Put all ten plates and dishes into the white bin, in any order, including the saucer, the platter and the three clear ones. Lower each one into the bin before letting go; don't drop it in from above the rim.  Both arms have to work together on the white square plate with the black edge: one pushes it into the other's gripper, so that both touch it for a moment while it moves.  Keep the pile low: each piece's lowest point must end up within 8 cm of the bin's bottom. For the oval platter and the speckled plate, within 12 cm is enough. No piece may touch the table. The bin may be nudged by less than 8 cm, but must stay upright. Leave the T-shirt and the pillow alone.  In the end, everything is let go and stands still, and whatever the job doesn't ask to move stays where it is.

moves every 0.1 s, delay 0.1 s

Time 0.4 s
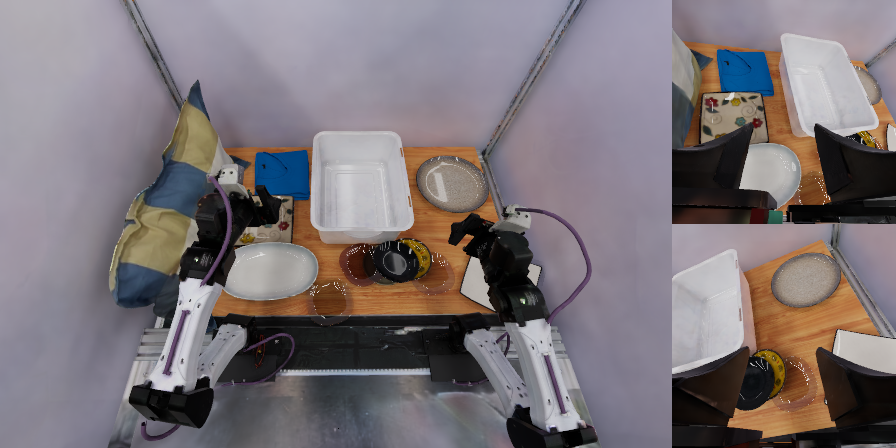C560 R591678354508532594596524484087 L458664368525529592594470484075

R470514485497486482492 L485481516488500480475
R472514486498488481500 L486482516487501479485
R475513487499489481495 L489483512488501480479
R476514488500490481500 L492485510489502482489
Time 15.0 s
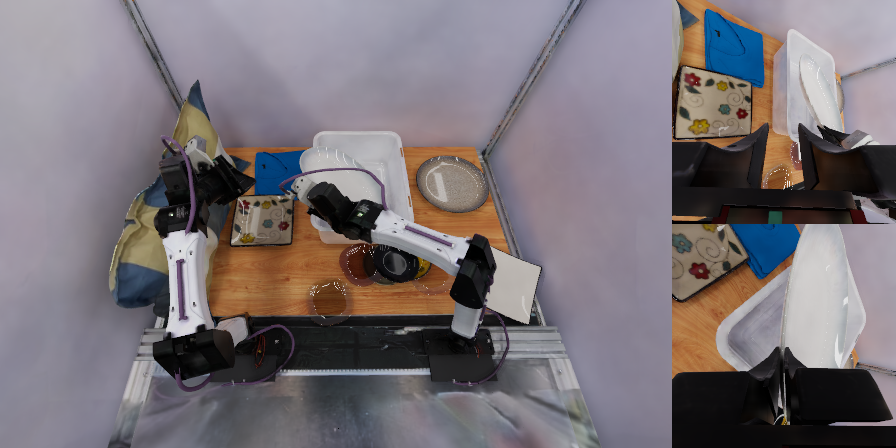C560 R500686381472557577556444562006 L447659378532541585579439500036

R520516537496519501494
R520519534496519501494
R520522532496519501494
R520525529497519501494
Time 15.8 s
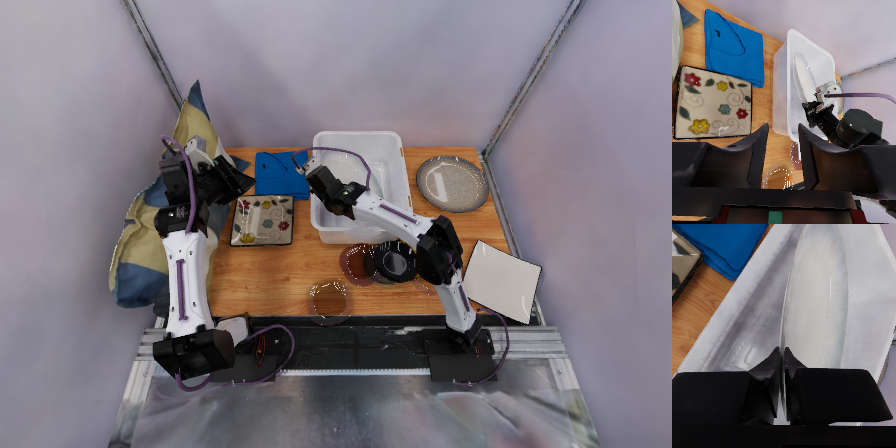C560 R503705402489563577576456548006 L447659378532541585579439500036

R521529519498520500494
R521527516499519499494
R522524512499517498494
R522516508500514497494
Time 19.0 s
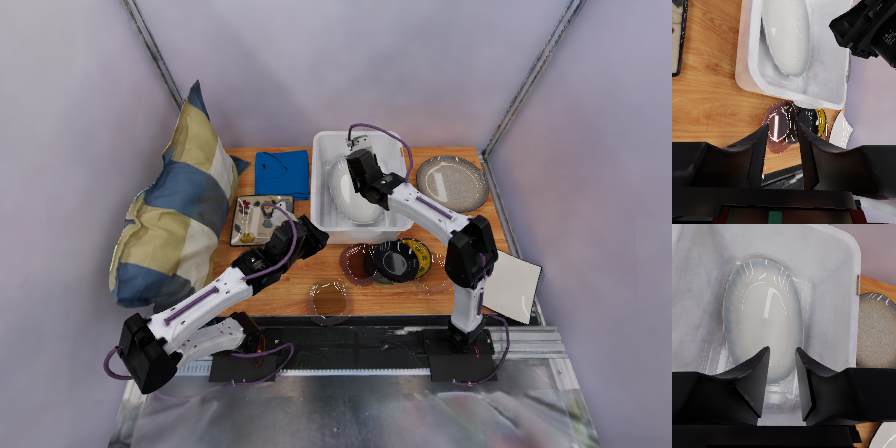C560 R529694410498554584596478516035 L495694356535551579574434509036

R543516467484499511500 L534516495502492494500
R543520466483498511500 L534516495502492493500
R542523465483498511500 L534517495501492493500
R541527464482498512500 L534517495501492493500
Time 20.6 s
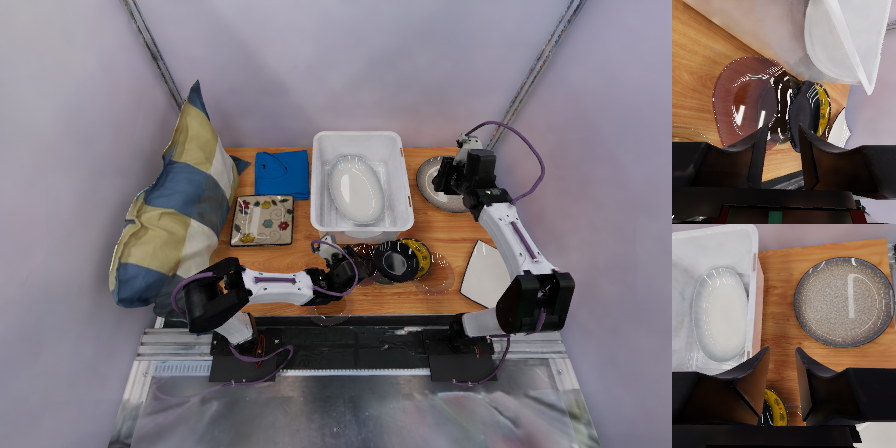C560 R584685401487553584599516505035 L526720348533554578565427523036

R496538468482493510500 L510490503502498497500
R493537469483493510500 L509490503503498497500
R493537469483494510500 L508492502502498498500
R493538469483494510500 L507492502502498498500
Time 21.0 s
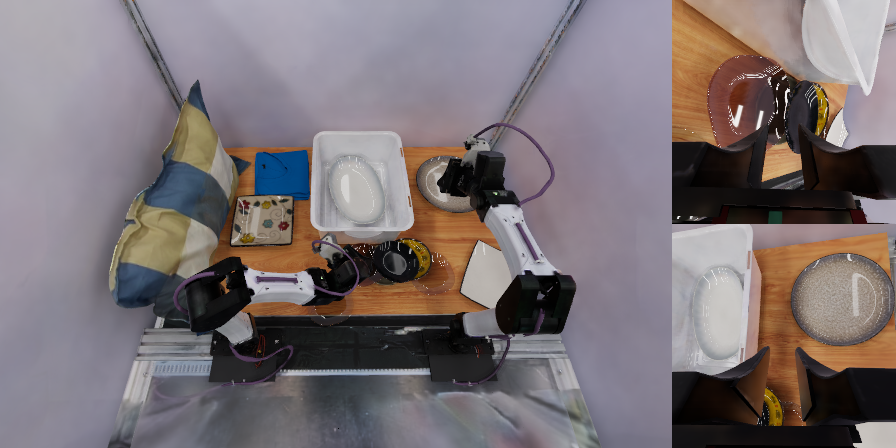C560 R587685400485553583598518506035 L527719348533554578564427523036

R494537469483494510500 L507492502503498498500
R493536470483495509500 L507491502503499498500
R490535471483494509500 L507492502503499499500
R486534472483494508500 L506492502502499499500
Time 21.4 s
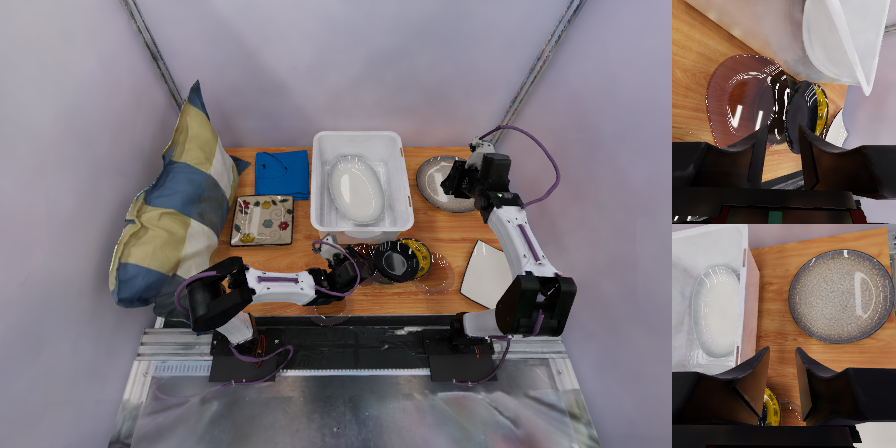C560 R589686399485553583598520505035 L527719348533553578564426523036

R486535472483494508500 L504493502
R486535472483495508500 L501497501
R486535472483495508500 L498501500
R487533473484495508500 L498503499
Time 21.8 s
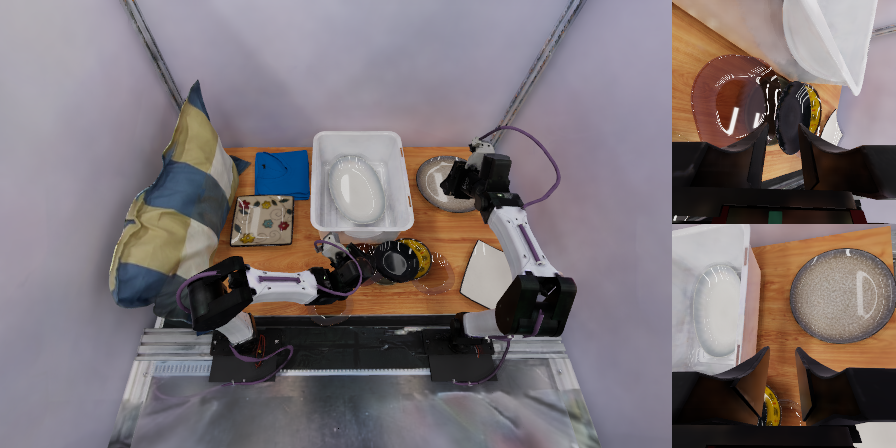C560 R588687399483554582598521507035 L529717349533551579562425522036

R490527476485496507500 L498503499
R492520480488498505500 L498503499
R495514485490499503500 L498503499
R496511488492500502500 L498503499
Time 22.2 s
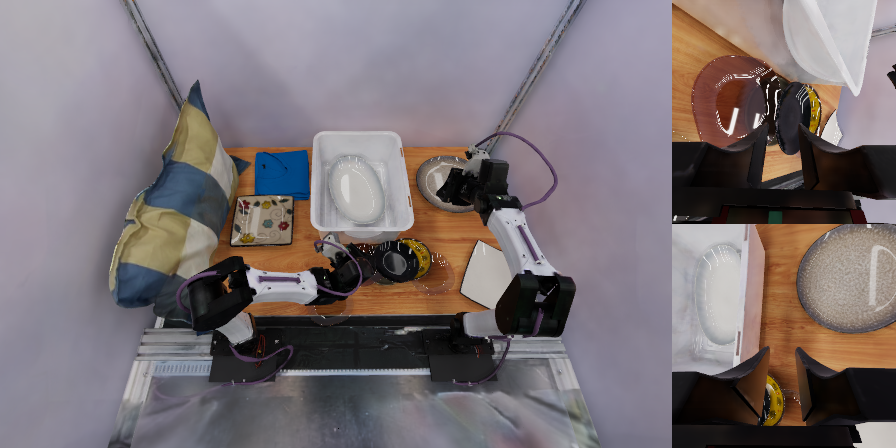C560 R586692395477559577596526508035 L529717349533551579562425522036

R498508491494500501500 L498503499
R499504495497500500500 L498503499
L499502499
L499502499
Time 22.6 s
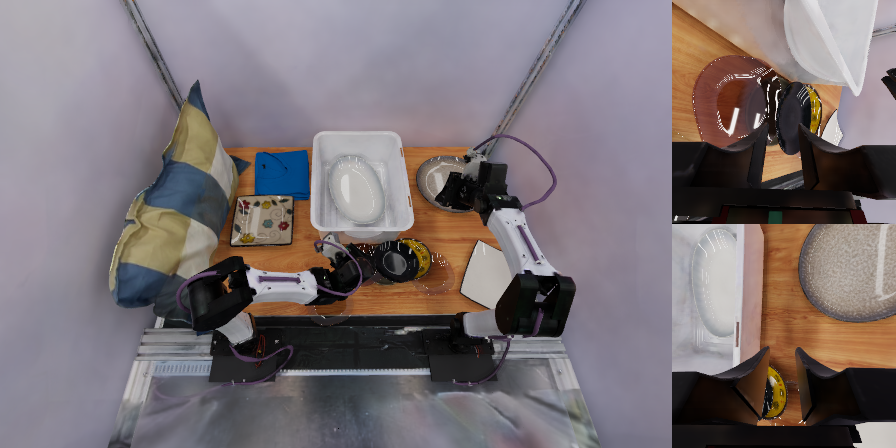C560 R586695392476564573596528507035 L529717349533551579563425522036

R501498502
R501498502
R501498502
R501498502
R501498502
R501498502
R501498502
R501498502
R501498502 L504508499501500498500
R501498502 L508516498501500497500
R501498502 L512520499502500496500
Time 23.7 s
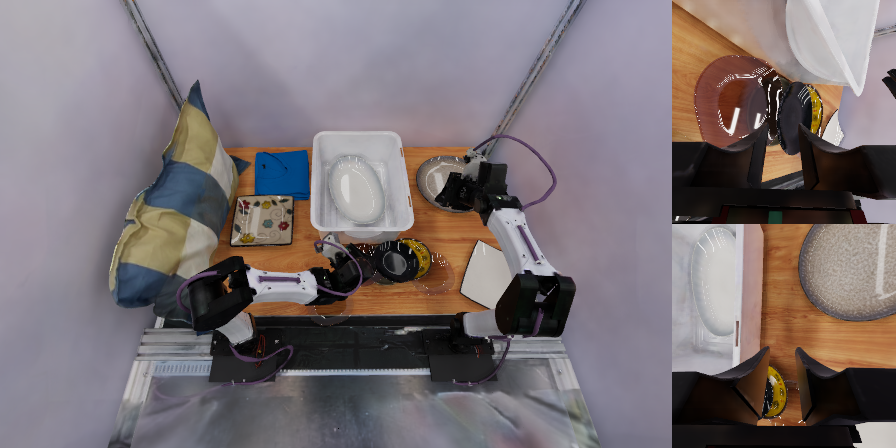C560 R586695392476564573596528507035 L529718349533551579562425522036

R501499502 L514518501502499495500
R501499502 L518507504503499494500
L521498506503498494500
L520493507503498495493
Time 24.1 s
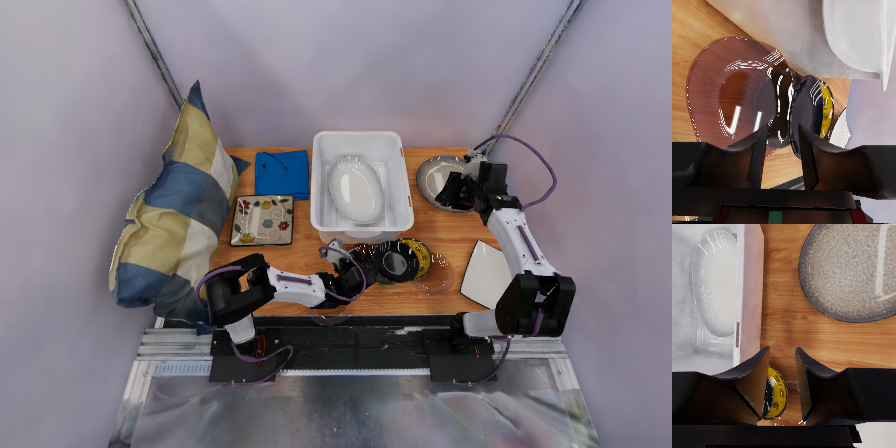C560 R586695392476563574596528507035 L532727348534552578563426522036

L520488508503498495493
L517484508503498494467
L512486507503498495471
L508488506503498496481
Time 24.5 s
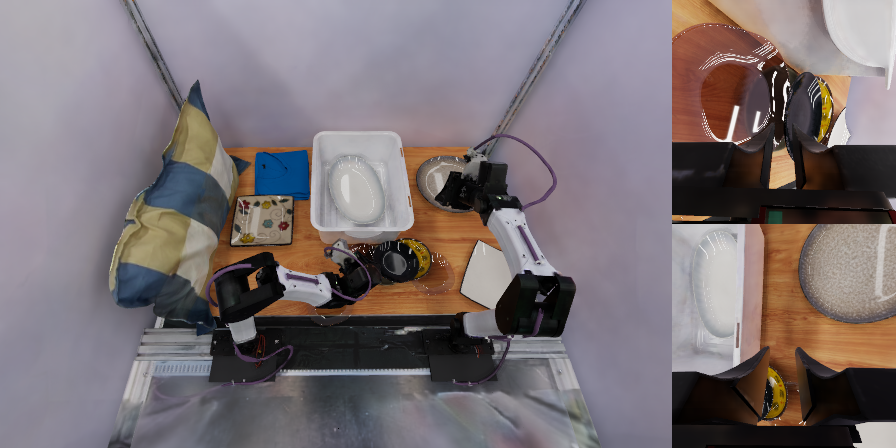C560 R586695392476563574596528507035 L535726349534551579562425523012

L506492504503499498500
L505493504503499498500
L505493504503499498500
L506487499503499498497
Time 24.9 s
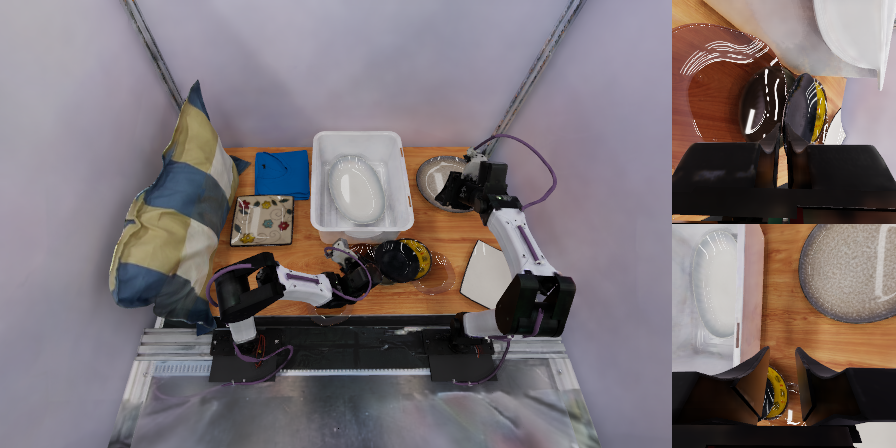C560 R586695392476563574596528507035 L536725349535550579560423522004

L505482494503499499497
L506468483503498500497
L505457474502497500497
L503442472502494500497
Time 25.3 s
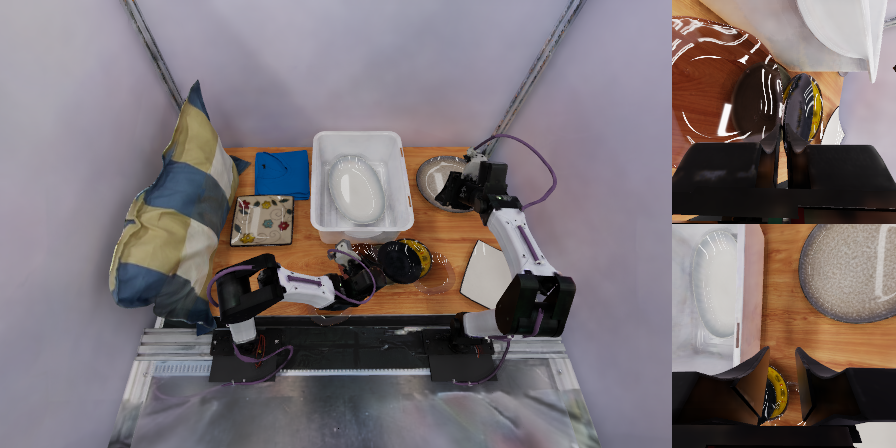C560 R586695392476563574596528507035 L539723346534549580562424520004

L499431474503492498498
L490428489503487499498
L481432499503484502498
L476448509502484504498
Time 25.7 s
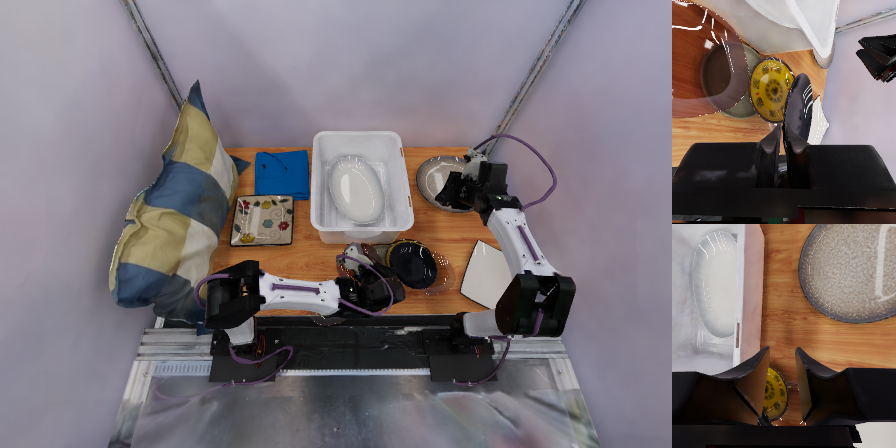C560 R586695392476563574596528507035 L544704338533546582559422520004

L473461513502486505498
L475480510501490505498
L479491507501493504498
L485493505501495502498
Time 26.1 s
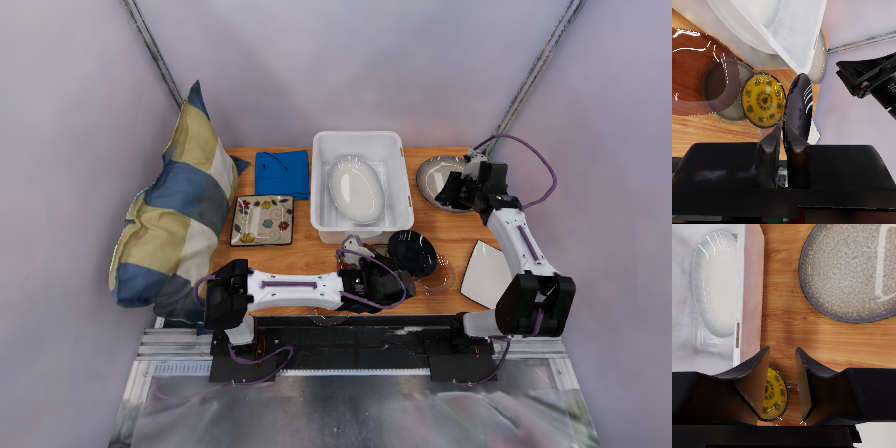C560 R586695392476563574596528507035 L541694339523547586560424526004

L489492504501496500498
L491490505502497499498
L493489505502497498498
L494488504502497497498
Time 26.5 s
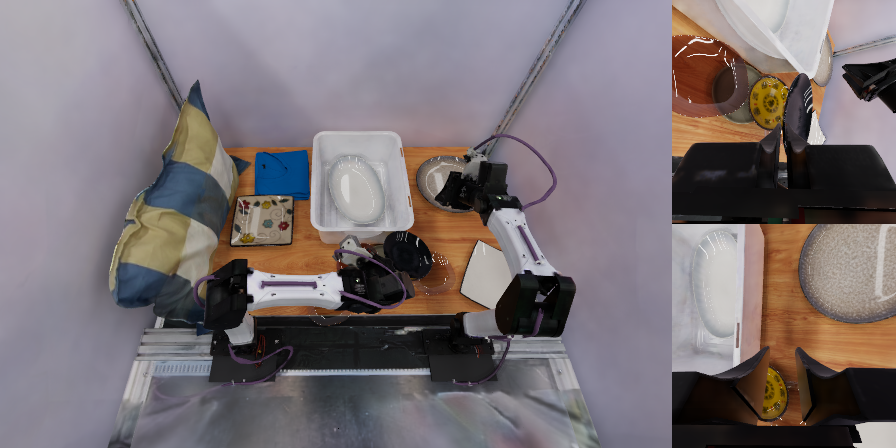C560 R586695392476563574596528507035 L539694339520548586562426527004

L496489503501498497498
L497490502501499497498
L498492501
L499496501
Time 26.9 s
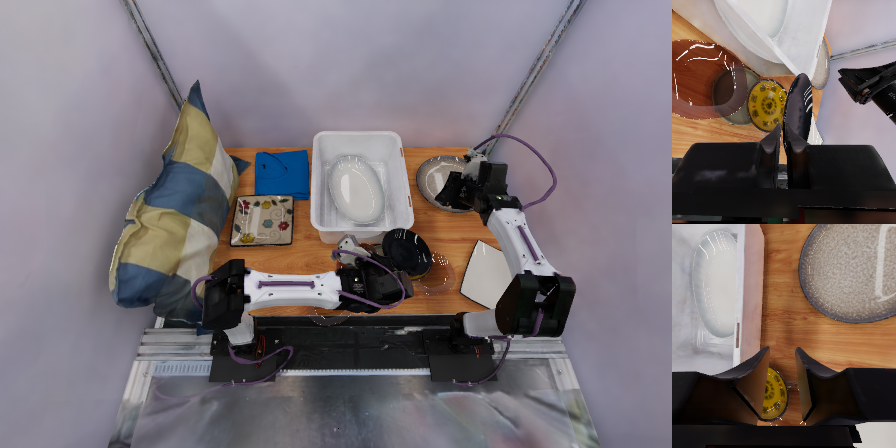C560 R586695392476563574596528507035 L538692340519546587560425527004

hold
L501503501
L501504500
L501504501
L501504500
L501504500
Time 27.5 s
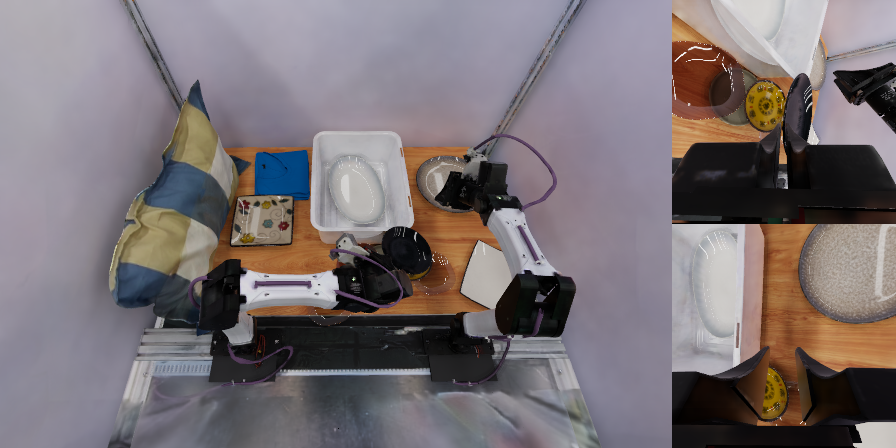C560 R586695392476563574596528507035 L538691340520545587559423526004

L501504500
L500504500
L500505500
L500505500
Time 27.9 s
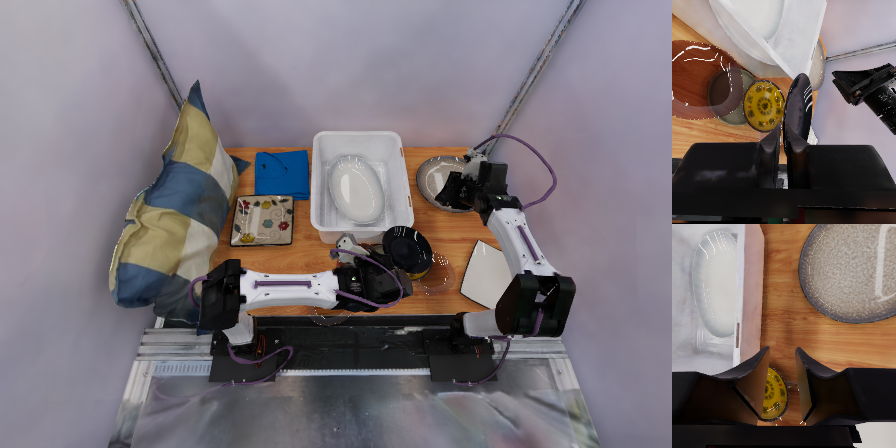C560 R586695392476563574596528507035 L538690340520545587558423526004

L500505499
L500505499
L500505499
L498503503500499502498
L496500508
L492496519500495502498
L488491529500493502498
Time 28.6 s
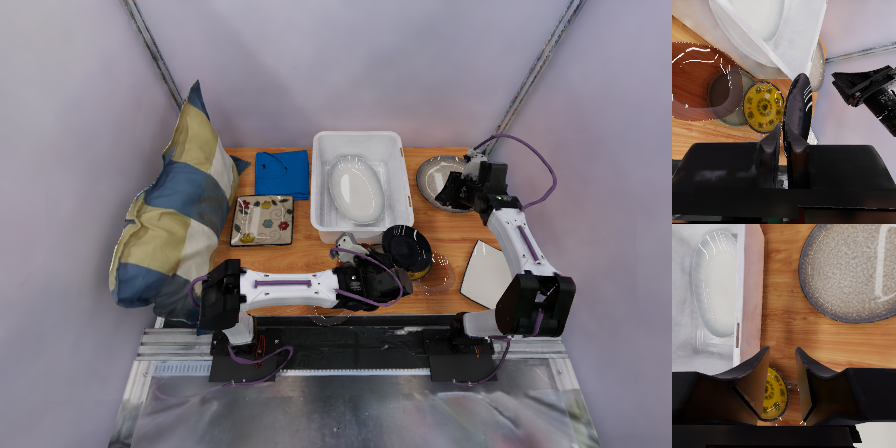C560 R586695392476563574596528507035 L538690342519545587558423527004

L487489536499492501498
L487486539499492501498
L489488540498493501498
L491493539497494502498
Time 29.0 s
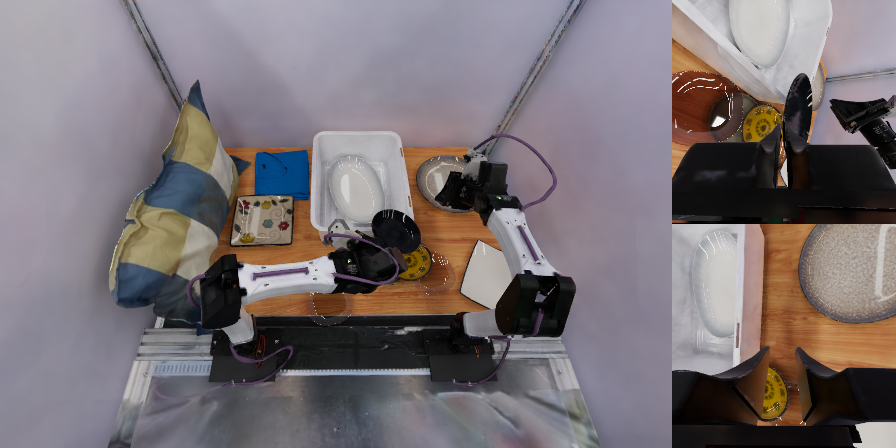C560 R586695392476563574596528507035 L532688354509544589555423533004

L492499538497495503498
L493502538496495503498
L494503538496495502498
L495502539496496501498
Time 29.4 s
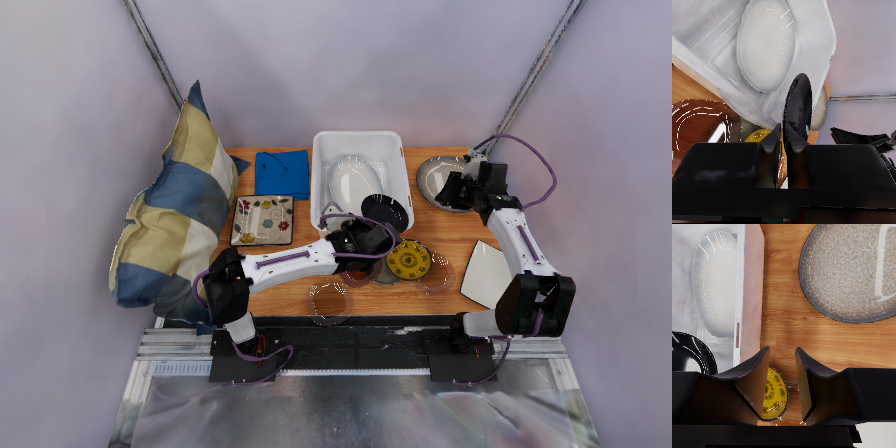C560 R586695392476563574596528507035 L526689367498546589554426539004

L495503539496496500498
L496504539496496500498
L498505539497496499498
L500505540497497499498
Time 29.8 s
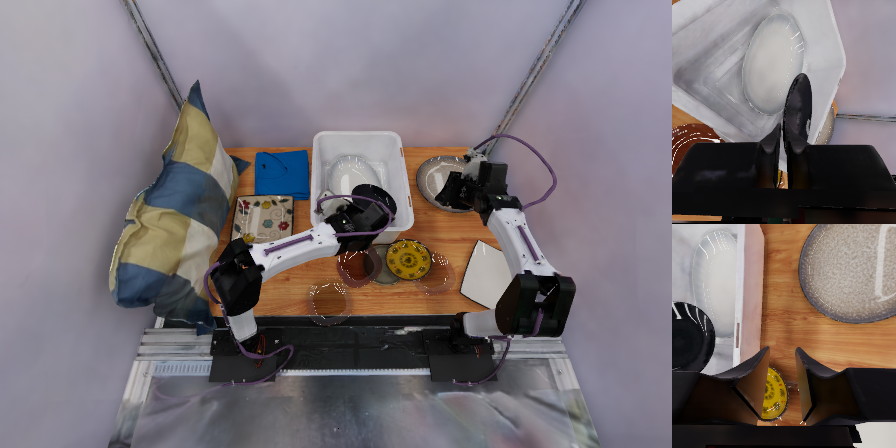C560 R586695392476563574596528507035 L520692380489549586553430547004

L499507539497497499498
L499506540497497498498
L500507540497497498498
L500508540497497498498
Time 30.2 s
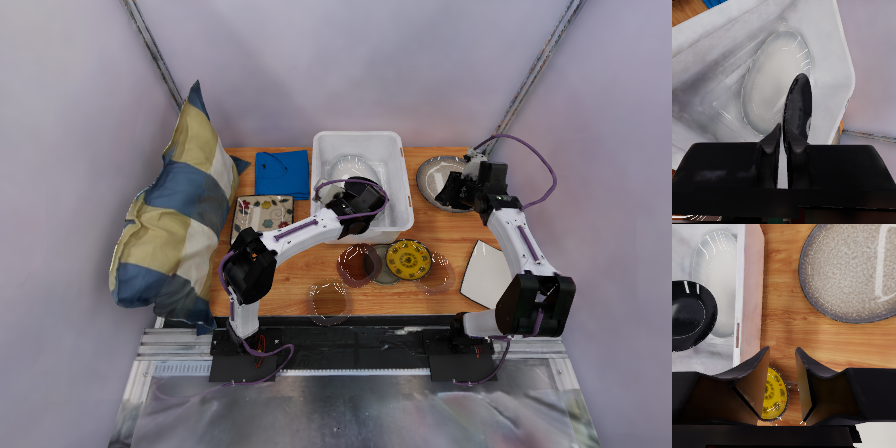C560 R586695392476563574596528507035 L516697393481552583551433554004

L500510540497496498498
L499512539497496498498
R500503495499501502500 L499514538496496498498
R500505491499501504500 L498516537496496499498
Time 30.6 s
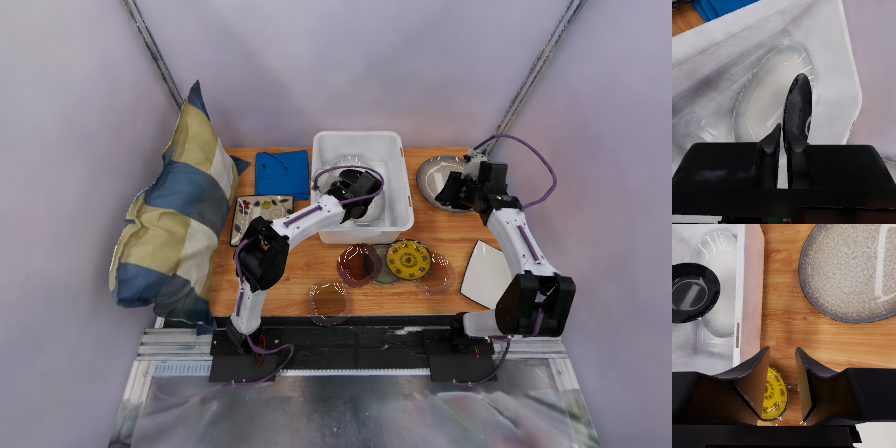C560 R586695392476563574596528507035 L513703406475554580548435559004

R500512480498502508500 L497518536495496499498
R499518470498503512500 L497521534495495500498
R498517462498504517500 L496524531494495500498
R496513462500504519500 L496527530494494500498
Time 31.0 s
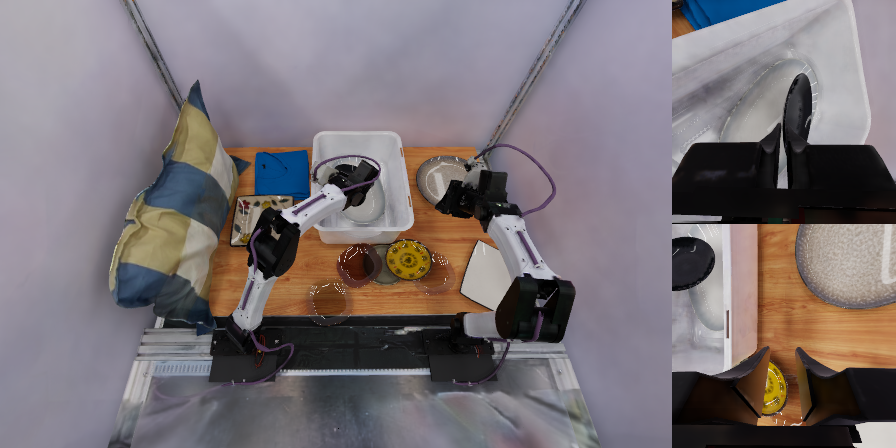C560 R587701386476566571595532503035 L510709417469556577545437564004

R494511464500503521500 L497530526494493500498
R493513464500503521500 L497531523494492499498
R492515463499502522500 L499528516494492499514
R491515462498502522500 L500523511495493499500
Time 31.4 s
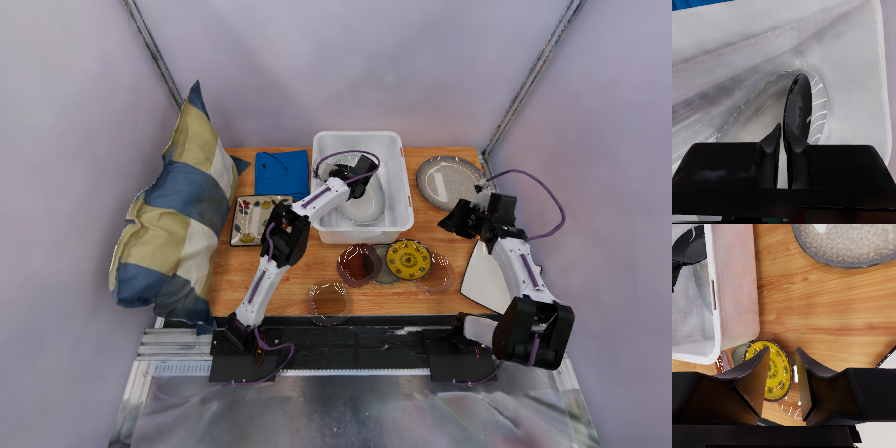C560 R589708374470564570589546496035 L508719426463559572541441569004

R491514463497501522500 L501512506496495498510
R490514465497500522500 L502506502497497499500
R490513467496499522500 L502502501498498499512
R488514467495499521500 L503500503499499499513
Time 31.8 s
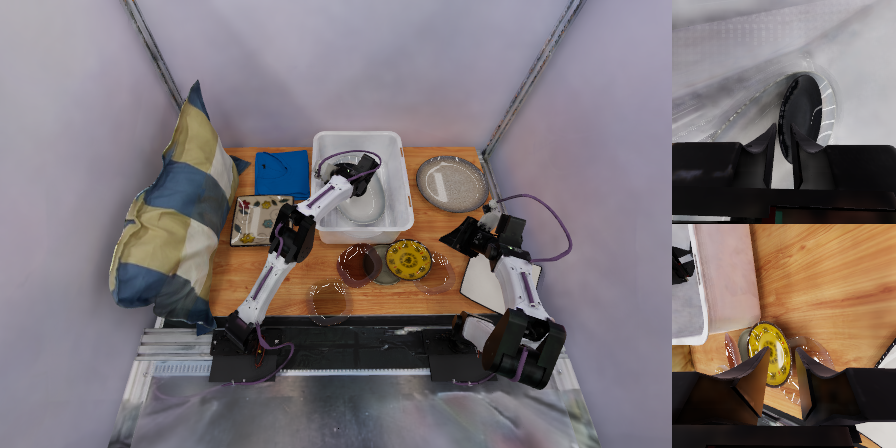C560 R590714362462561570578561488035 L509723429460561569538443573018

R487508476496498517500 L503501502499499499510
R486507478496497514500 L502503500498499500507
R486506480496496513500 L502503500498499499506
R488507482496497512500 L500498497499499499505
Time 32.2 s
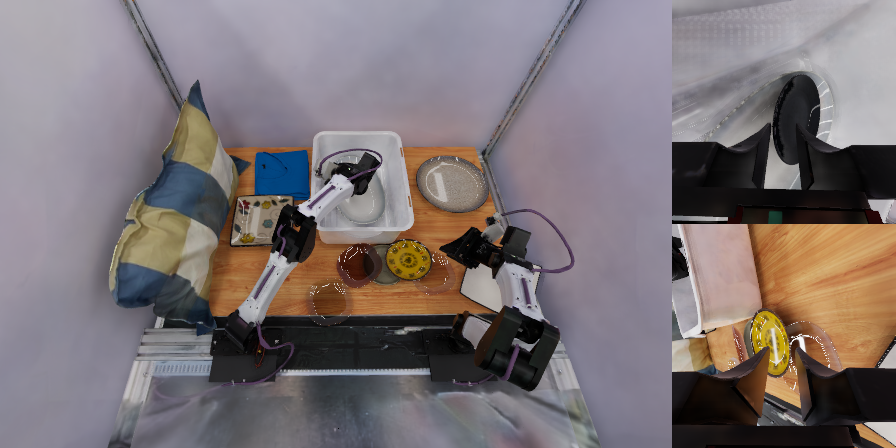C560 R590717358457559568571569485035 L509723430460561569538443573032

R488507484496497511500 L497495494
R487506486496496510500 L496492492
R488505489497496509500 L497490493
R489504490497497508500 L498479495501500497500
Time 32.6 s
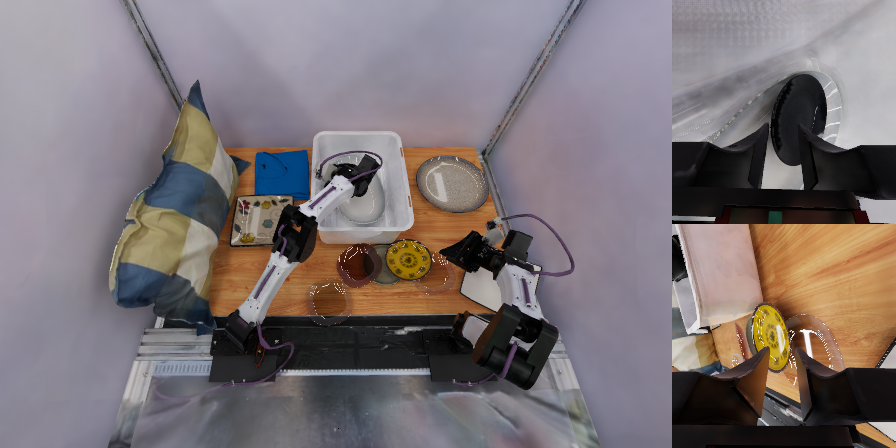C560 R589718356454559567568572484035 L508726429458562567539446575034

R490503491498497507500 L499470496503500496500
R490503491498498507500 L498468494503500496500
R490503491498498507500 L498466494503499496500
R490503491498498507500 L499468495503499496500
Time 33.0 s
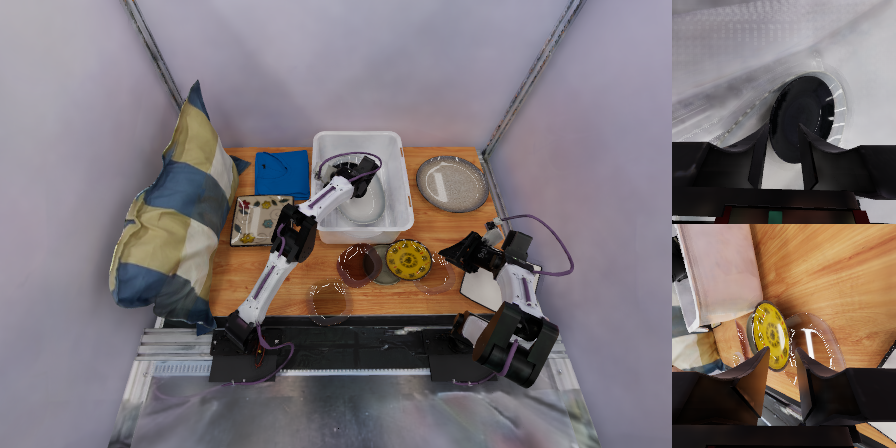C560 R588719355453558566567573484035 L507725428458562566539446575034

R492501493498498506500 L500473496502500497500
R495500496499498504500 L499478496502500497500
R497500498 L499479496501500497500
L499479496501500497500
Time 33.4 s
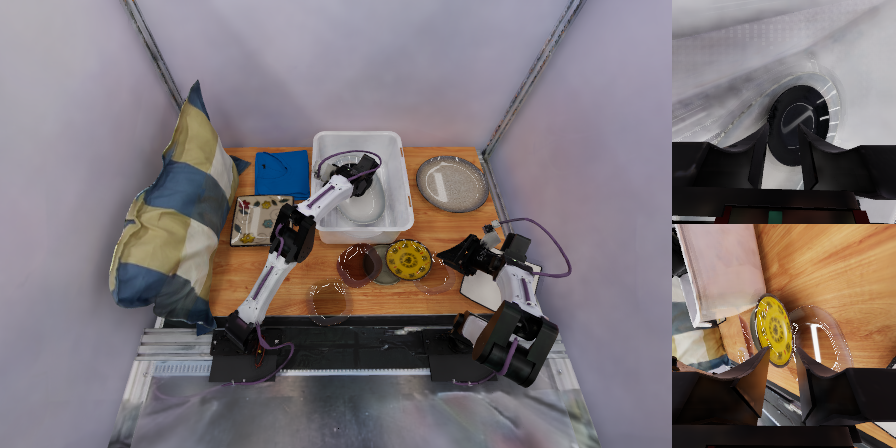C560 R587719353449557564563576484035 L507724428459562567538445574034

L500478497502500497500
L500479497501500497500
L500485497
L500496497
